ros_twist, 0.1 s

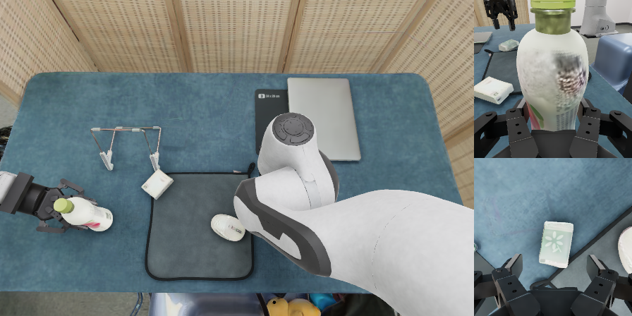R 469 -99 89, -1 0 -100, -76 65 1, 76. L 370 369 88, -20 -92 -33, -98 21 0, 52. Camera 249 -10 845, 36 0 -93, 4 -100 2

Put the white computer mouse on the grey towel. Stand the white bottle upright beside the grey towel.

right_twist: {linear: {x: 0.000, y: 0.000, z: 0.000}, angular: {x: 0.00, y: 0.00, z: 0.00}}
right_gripper: {position: 0.076}
left_twist: {linear: {x: 0.005, y: 0.000, z: 0.000}, angular: {x: 0.00, y: 0.00, z: 0.00}}
left_gripper: {position: 0.012}
